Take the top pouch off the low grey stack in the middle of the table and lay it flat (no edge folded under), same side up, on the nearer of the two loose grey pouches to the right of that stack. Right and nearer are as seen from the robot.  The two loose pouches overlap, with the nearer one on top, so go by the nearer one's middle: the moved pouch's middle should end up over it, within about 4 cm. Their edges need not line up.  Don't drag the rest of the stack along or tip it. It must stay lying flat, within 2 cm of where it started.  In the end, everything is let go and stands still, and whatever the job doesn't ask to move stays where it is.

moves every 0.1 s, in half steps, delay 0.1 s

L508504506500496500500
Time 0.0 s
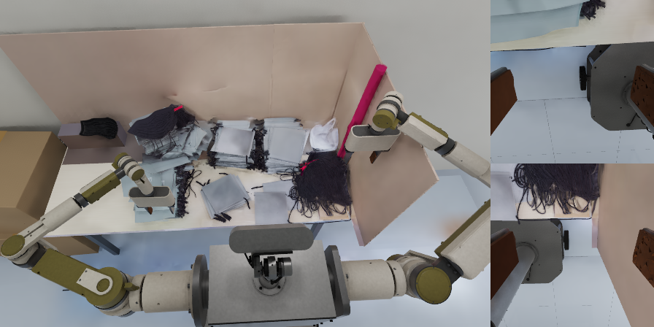C558 R602724393501600500600499504084 L410779366501600499600499502084

R502500504 L517504513500492500500
R502500504 L537510528500482500486
L552516541502474500486
L571524554502466502479
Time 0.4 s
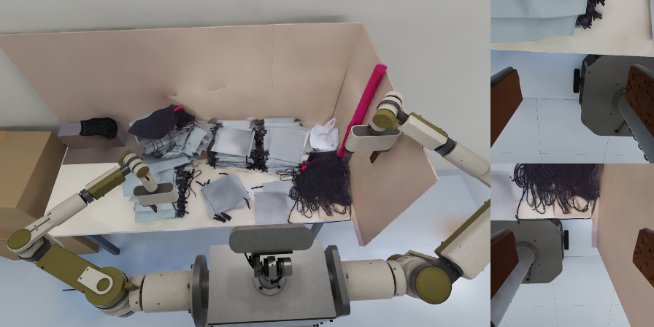C558 R602724393501600500600499504084 L415781371501600499599499515074

L584532567500458502483
L590536571500458500477
L588536571502458500481
L589544563502470502486
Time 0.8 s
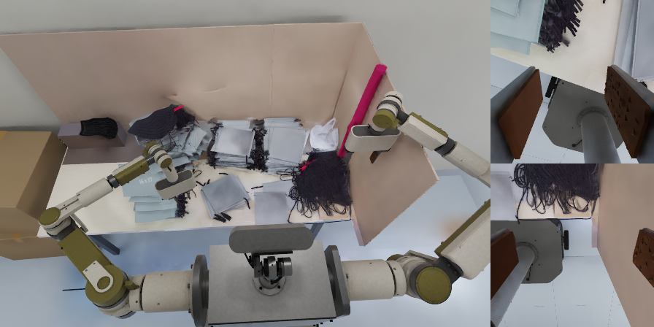C558 R602724393501600500600499504084 L431788386501600500588500548043

L581556559500478502490
L566556546500488500500
L552552535
L533534522
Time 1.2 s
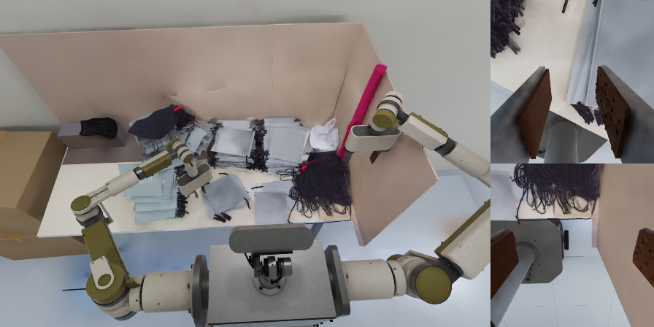C558 R602724393501600500600499504084 L445800398500600500579500561032

L521518511
L512506505
L506498500
L504496498
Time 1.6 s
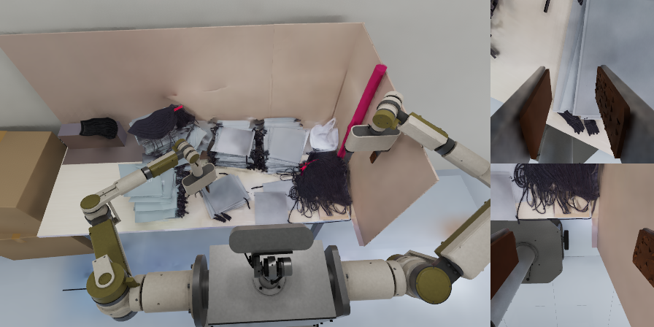C558 R602724393501600500600499504084 L448805400500600500579500562031

L504496500
L504494500
L504494500
hold
L504506500
L506514498500502500500
L510532497500508500500
L512548497498512500500
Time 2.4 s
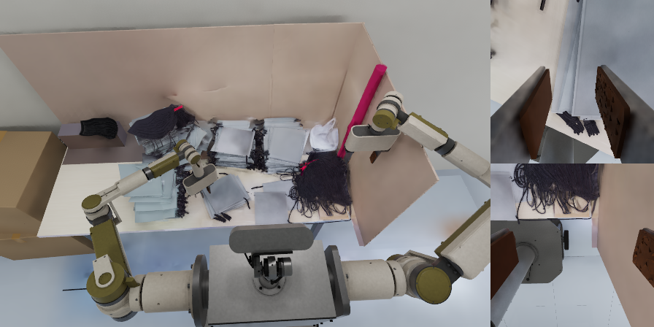C558 R602724393501600500600499504084 L449807400500600500580500560031

L512556497498510500500
L510556497500508500500
L504538496
L500522498
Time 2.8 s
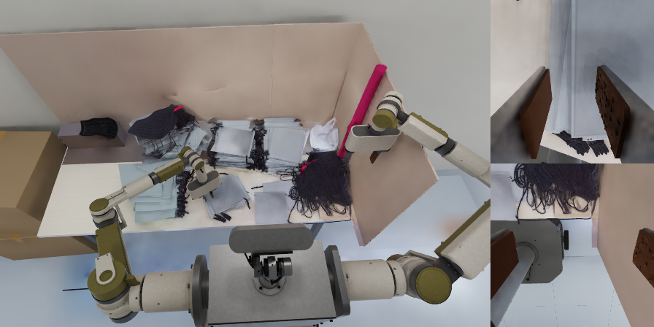C558 R602724393501600500600499504084 L451818399500600500584500554031

L500510500
hold
hold
hold
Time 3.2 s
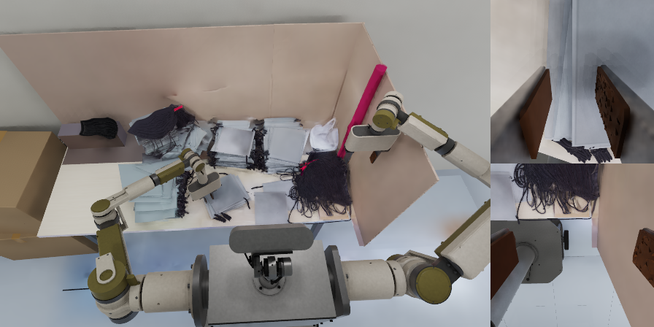C558 R602724393501600500600499504084 L451820399500600500584500554031

L500502500
L500504500
L500504500
L500506500
L500506500
L498504500
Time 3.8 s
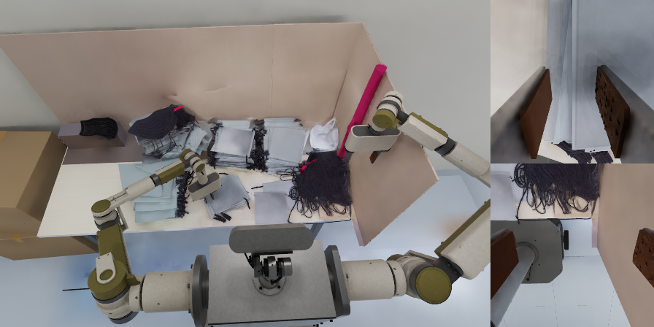C558 R602724393501600500600499504084 L451821399500600500584500554031

L500504500
L500504500
L500504500
L500506500
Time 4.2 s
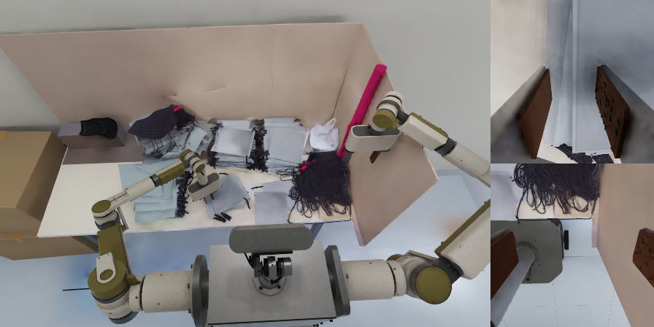C558 R602724393501600500600499504084 L451822399500600500584500554031

L500506500
L498504500
L500504500
L500504500
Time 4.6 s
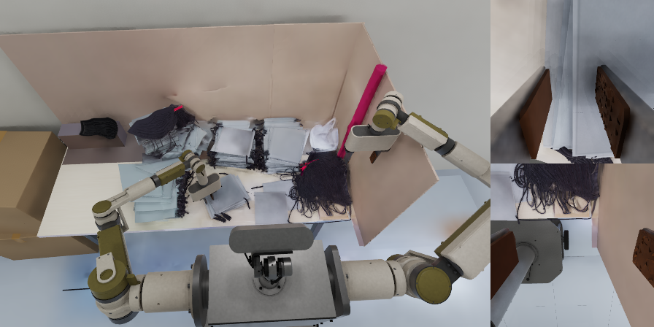C558 R602724393501600500600499504084 L451823399500600500584500554031

L500500500
L500500500
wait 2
L500500500500500500469
L500500500500500500469
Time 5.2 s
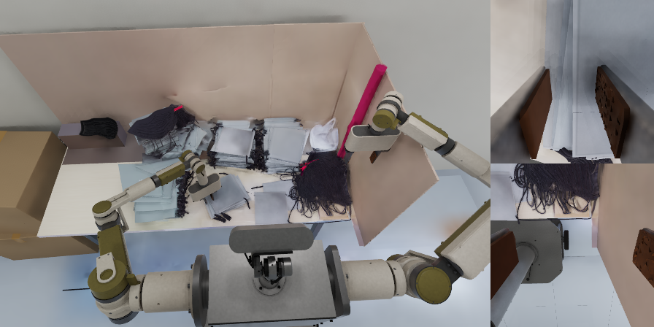C558 R602724393501600500600499504084 L451823399500600500584500554021

L500500500500500500490
L500500500500500500493
L500500500500500500493
L500500500500500500493
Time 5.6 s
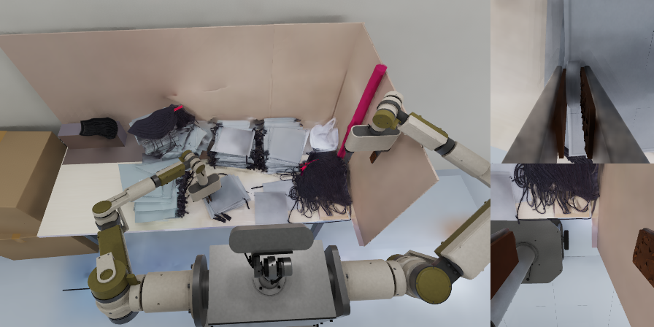C558 R602724393501600500600499504084 L451823399500600500584500554008

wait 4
L500488500
L502476500
L506454500
L508432500500502500493
L520412501502508496493
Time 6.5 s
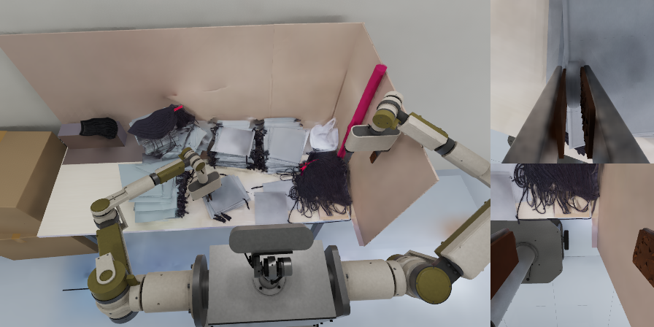C558 R602724393501600500600499504084 L452816399500600499585501553008

L532394502504512494493
L554388503504518494493
L572392502504522492493
L592402499507526488493
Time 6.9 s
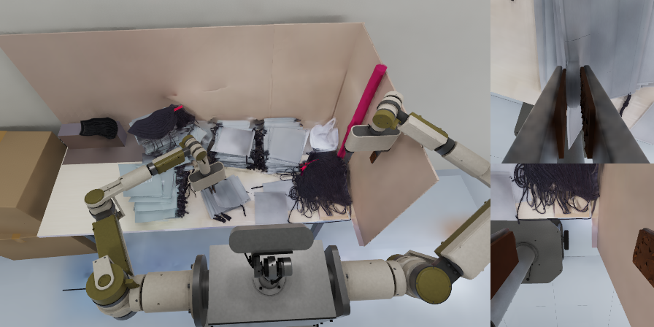C558 R602724393501600500600499504084 L461794399504600501590496544008

L602416502507526488493
L616438496505528484493
L624454497505528482493
L630472495505522482493
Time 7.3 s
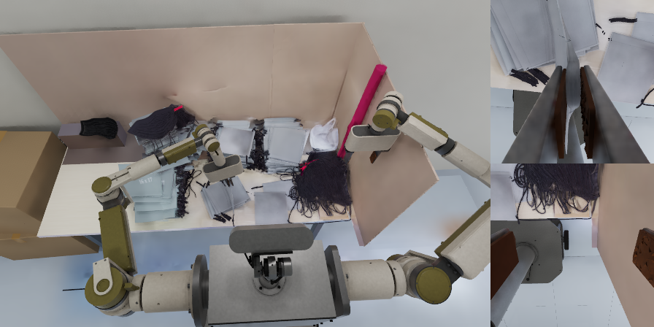C558 R602724393501600500600499504084 L484778399515599503596484525008

L632488495503518480493
L635498493503516480493
L632504495503512482493
L633506491501510482493
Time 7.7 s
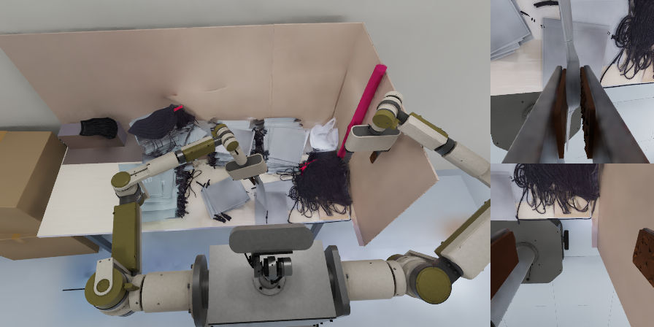C558 R602724393501600500600499504084 L512775399530595504595470512008

L635506491501510482493
L625510489501506490493
L613514484500504496493
L583514485
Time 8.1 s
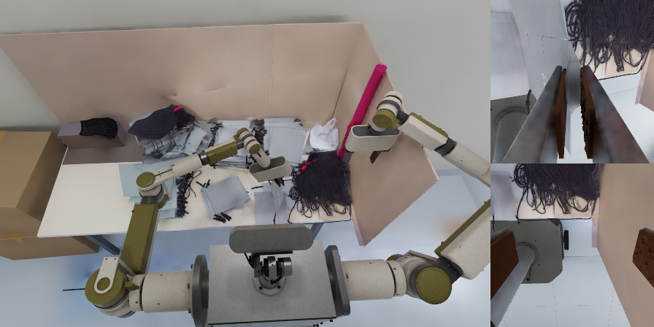C558 R602724393501600500600499504084 L539777398540592503592460506008

L553516489
L511524491500500502493
L474532493500500504493
L440538495498500506493
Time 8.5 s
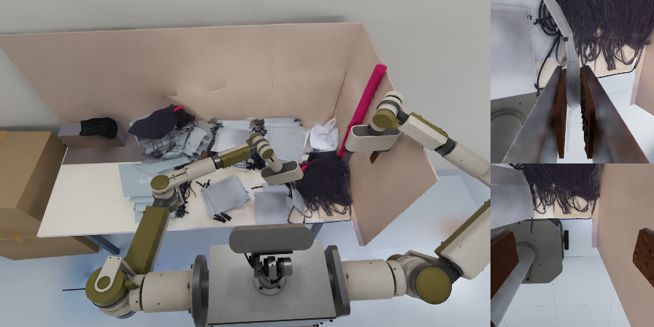C558 R602724393501600500600499504084 L546782395539592503592460505008

L418544497498500508493
L412550499499498510493
L412554495499498512493
L418560495499500512493
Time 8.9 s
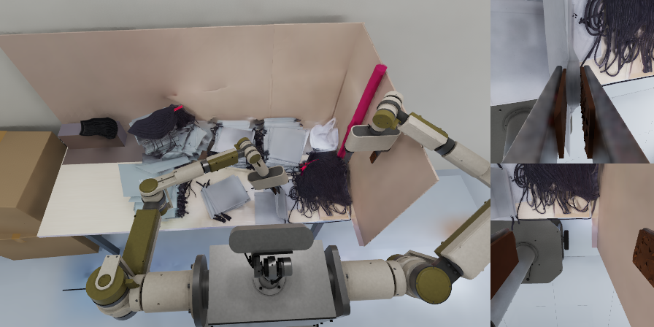C558 R602724393501600500600499504084 L530791395533594502594467506008

L422566496499500510493
L432572496499500510493
L440578495499500510493
L458576496498500508493
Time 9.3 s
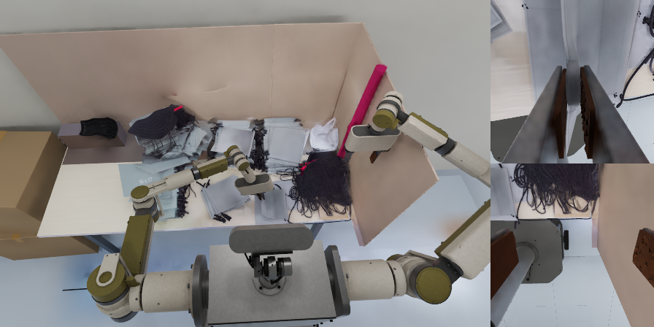C558 R602724393501600500600499504084 L514806394525597502597475506008

L468572498498498506493
L482556497
L490546497500500502493
L494538498
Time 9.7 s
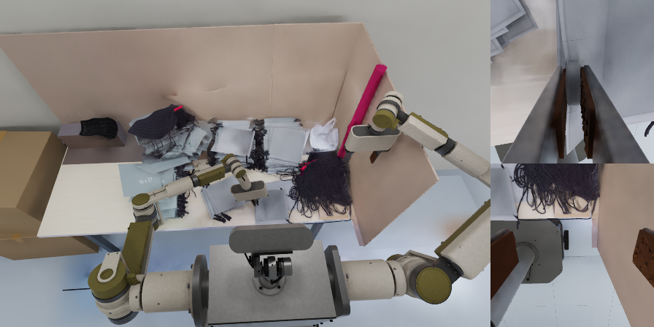C558 R602724393501600500600499504084 L508820393522598501597478507008

L498532498
L500516500
hold
hold
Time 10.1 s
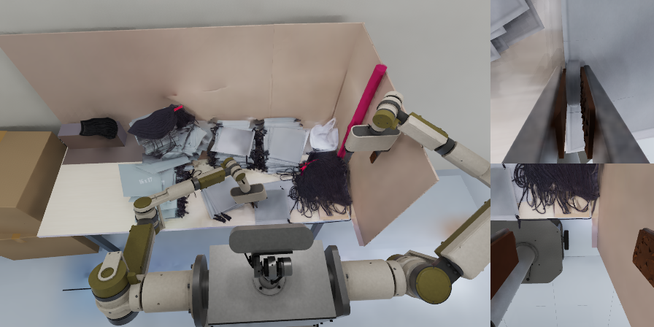C558 R602724393501600500600499504084 L508825393521598501598479507008

hold
L500500498500500502517
L500500500500500502517
L500500500500500500507
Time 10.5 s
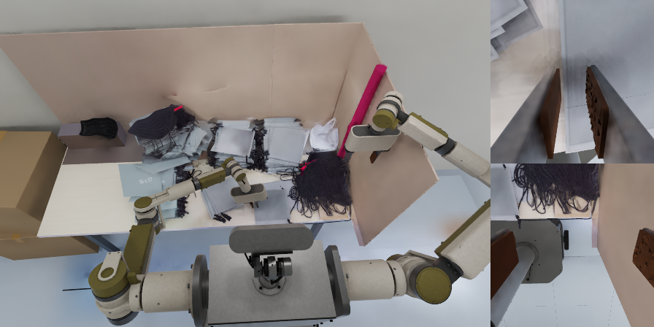C558 R602724393501600500600499504084 L508825393521598501598479506021

hold
hold
hold
L498492500
L496482500
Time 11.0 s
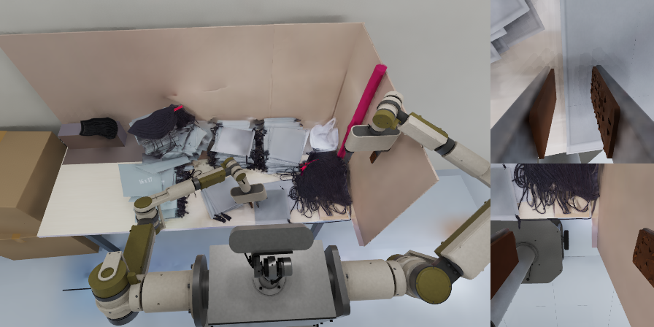C558 R602724393501600500600499504084 L508825393521598501598479506025

L490464501
L484448503
L480430503
L476418505
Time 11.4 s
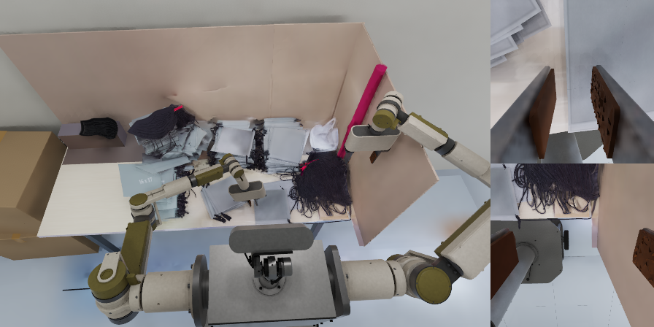C558 R602724393501600500600499504084 L505816392521598501598479506025

L474412507
L474414505
L478426505
L480436505
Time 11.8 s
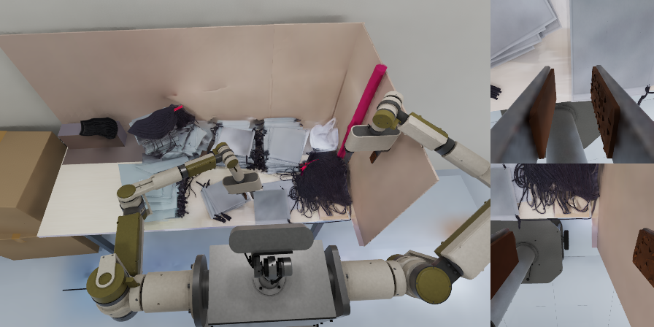C558 R602724393501600500600499504084 L500798393521598501598479506025

L488458503
L492476504
L496490502
hold
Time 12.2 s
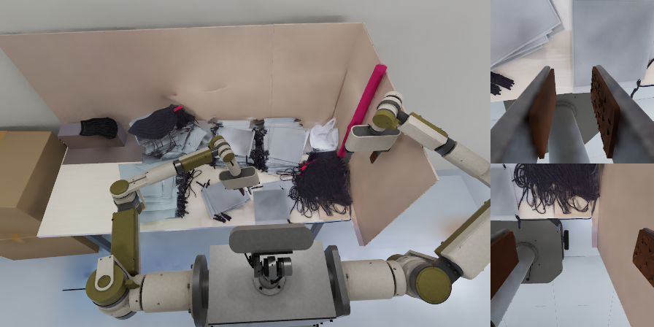C558 R602724393501600500600499504084 L498790394521598501598479506025

hold
hold
hold
hold
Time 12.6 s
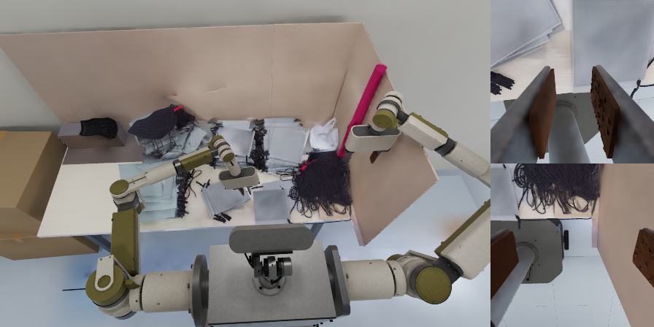C558 R602724393501600500600499504084 L498790394521598501598479507025

hold
hold
hold
hold
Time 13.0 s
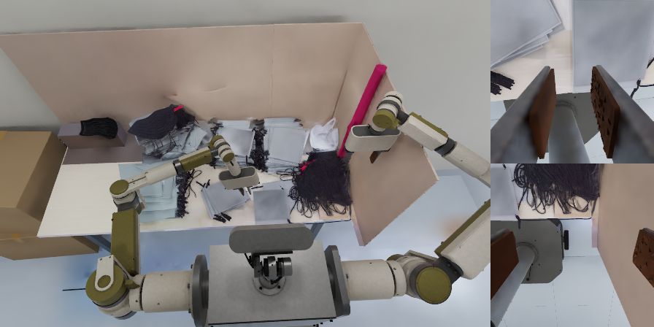C558 R602724393501600500600499504084 L498790394521598501598479507025

hold
hold
hold
hold
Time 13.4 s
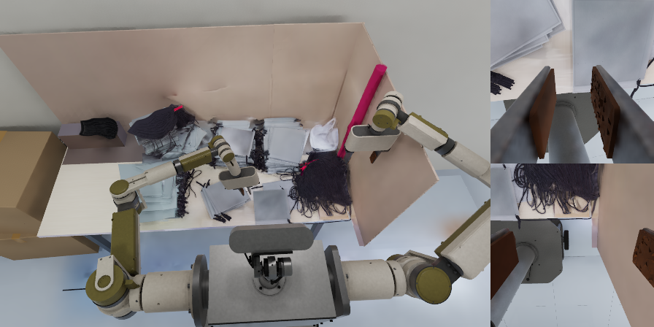C558 R602724393501600500600499504084 L498790394521598501598479507025

done
